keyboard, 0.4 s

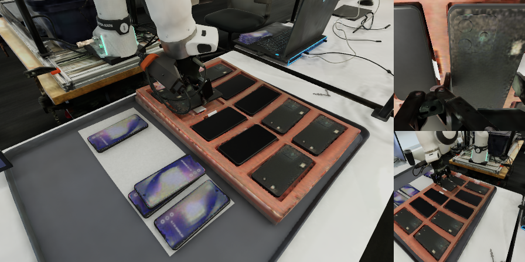R 7 391 558, 22 96 19, -63 -1 77, 75. Camera 466, 1 69 72, 100 -2 0

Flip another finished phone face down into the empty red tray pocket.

> f2 x31
